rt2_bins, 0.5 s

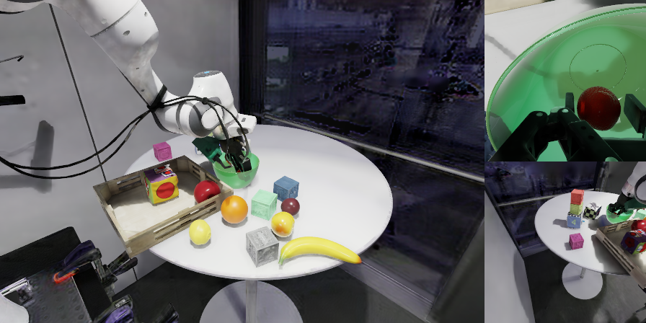R 668 24 24, 28 -7 -96, 25 97 0, 55. Camera 178 -490 459, 60 64 -48, 72 -69 -1

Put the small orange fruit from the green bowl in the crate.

0 128 128 128 128 127 128 211
